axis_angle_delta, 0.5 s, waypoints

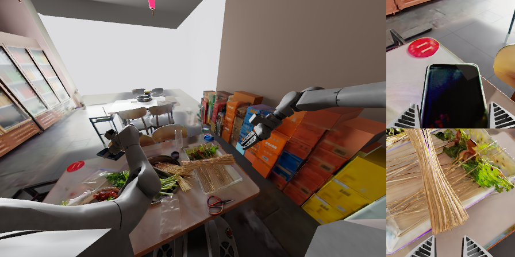R 399 -310 220, 10 46 -88, 98 -22 0, 30. L 447 575 140, 25 73 -64, 95 -32 1, 78. Base. Camera -119 26 664, 86 -3 -51, -3 -100 0

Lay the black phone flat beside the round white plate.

right position: 2.0 9.1 -1.5; rotation: 0.23 -0.16 -0.96 7.8; gripper: 2.5
left position: -3.2 -5.4 0.7; rotation: 0.05 -0.12 -0.99 27.5; gripper: 7.1
base: 0.0 0.0 0.0
